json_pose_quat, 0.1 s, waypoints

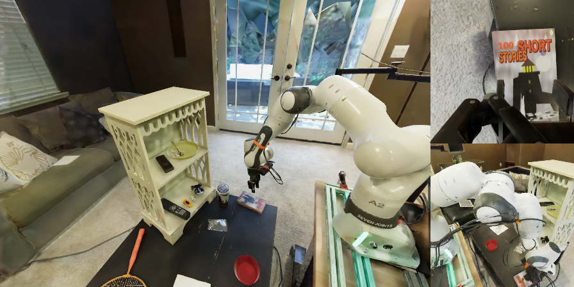R 417 -291 110, -21 15 -97, 17 98 12, 55. Camera 255 544 967, 40 -76 -52, -89 -44 -4
{"arm": {"position": [0.417, -0.291, 0.110], "rotation": [0.111, -0.076, -0.988, -0.068], "gripper": 0.055}}

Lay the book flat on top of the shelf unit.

{"arm": {"position": [0.419, -0.315, 0.090], "rotation": [0.086, -0.078, -0.981, -0.158], "gripper": 0.081}}
